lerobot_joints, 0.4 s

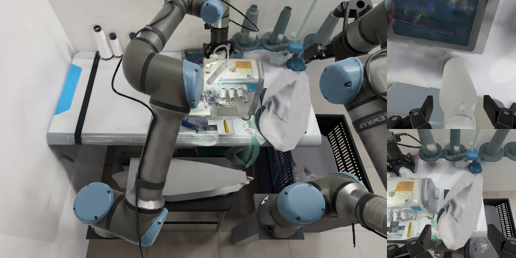R joints -73 -55 -112 -78 82 16, 378 -368 404, 47 -2 -88, -2 -100 1, 87. L joints -109 -142 -43 -99 82 -33, 663 -105 110, -25 -7 -97, 25 -97 0, 80. Camera -160 32 919, 50 -2 -87, 0 -100 2
{"right_j1.pos": -72.9, "right_j2.pos": -54.8, "right_j3.pos": -112.2, "right_j4.pos": -77.7, "right_j5.pos": 82.4, "right_j6.pos": 15.9, "right_grip.pos": 100, "left_j1.pos": -108.8, "left_j2.pos": -142.0, "left_j3.pos": -43.1, "left_j4.pos": -99.1, "left_j5.pos": 81.6, "left_j6.pos": -32.6, "left_grip.pos": 91}

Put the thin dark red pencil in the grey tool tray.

{"right_j1.pos": -72.9, "right_j2.pos": -54.8, "right_j3.pos": -112.2, "right_j4.pos": -77.7, "right_j5.pos": 82.4, "right_j6.pos": 15.9, "right_grip.pos": 100, "left_j1.pos": -108.6, "left_j2.pos": -142.4, "left_j3.pos": -39.4, "left_j4.pos": -102.3, "left_j5.pos": 81.6, "left_j6.pos": -32.4, "left_grip.pos": 92}
